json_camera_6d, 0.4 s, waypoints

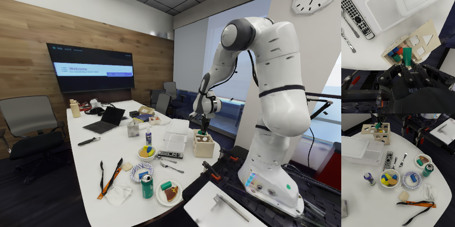R 274 154 944, 3 91 42, 63 -35 69, 27. Camera 650, 2 -94 -34
{"arm": {"position": [0.274, 0.154, 0.944], "rotation": [-0.775, -0.243, 0.583, 0.631, -0.346, 0.695], "gripper": 0.027}}

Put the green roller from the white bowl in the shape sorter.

{"arm": {"position": [0.273, 0.203, 0.968], "rotation": [-0.775, -0.237, 0.585, 0.630, -0.350, 0.693], "gripper": 0.000}}
